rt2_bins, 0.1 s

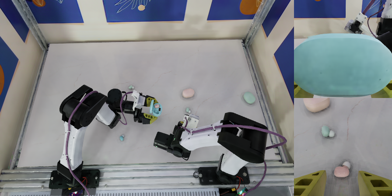R 211 -183 36, 75 -37 -55, -43 -90 1, 37. L 253 -37 107, -19 -98 0, -98 19 2, 58. Camera -179 -1 959, 51 0 -86, -2 -100 -2

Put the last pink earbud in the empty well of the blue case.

0 129 127 126 127 128 128 152 128 128 128 128 128 128 126
